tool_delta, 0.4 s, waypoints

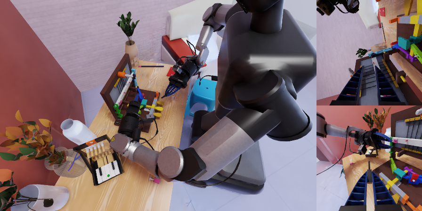R 50 589 482, -63 21 -75, -72 21 67, 12. L -124 571 443, 8 10 99, -28 96 -8, 29. Camera 796, -1 83 56, 100 1 0

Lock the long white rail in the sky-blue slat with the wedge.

R500500500500500500488 L534476498494539535499
